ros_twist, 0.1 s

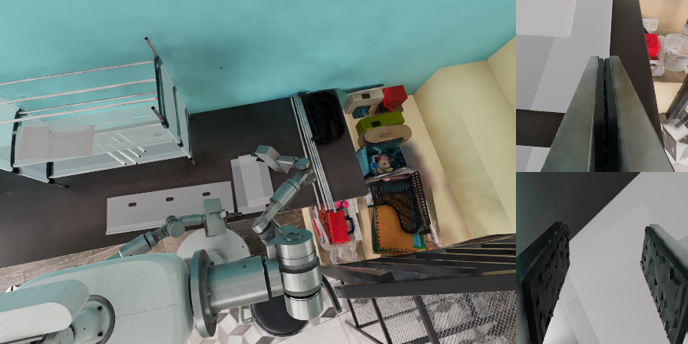R 495 -389 30, 46 55 -70, -44 -54 -72, 35. L 229 -254 18, 0 -87 -49, -100 -3 6, 0. Camera 70 -319 1260, 27 -5 -96, -20 -98 0

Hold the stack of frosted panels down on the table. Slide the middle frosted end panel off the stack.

right_twist: {linear: {x: -0.001, y: -0.008, z: -0.002}, angular: {x: 0.00, y: 0.00, z: 0.00}}
right_gripper: {position: 0.036}
left_twist: {linear: {x: 0.000, y: 0.000, z: 0.000}, angular: {x: 0.00, y: 0.00, z: 0.00}}
left_gripper: {position: 0.000}
